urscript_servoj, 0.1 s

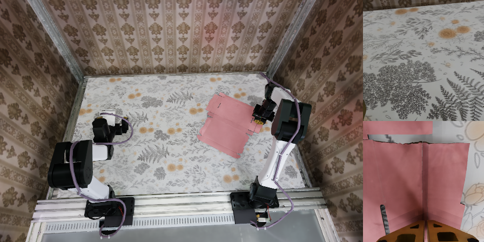R joints -17 125 93 -58 0 15, 389 -421 15, -3 1 -100, -53 -85 1, 0. L joints 3 91 23 45 2 5, 393 322 85, 91 2 -41, -1 -100 -6, 93. Camera -146 25 935, 52 -3 -86, -5 -100 1
servoj([-0.2891, 2.1895, 1.6166, -1.0206, -0.0083, 0.2605]) # right
rq_move(255) # right
servoj([0.0585, 1.5876, 0.3945, 0.7818, 0.0381, 0.0888]) # left
rq_move(1) # left

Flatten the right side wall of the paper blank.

servoj([-0.2846, 2.2019, 1.5949, -0.9617, 0.0010, 0.2649]) # right
rq_move(0) # left
